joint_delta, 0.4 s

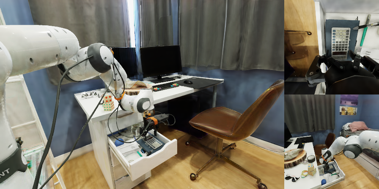R joints 33 81 -15 -65 19 143 -70, 642 250 -200, -1 -7 -100, -100 8 0, 78. Camera 126 -392 357, 57 77 -28, 79 -61 -7

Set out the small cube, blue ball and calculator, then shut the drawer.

R465345571317546502403493
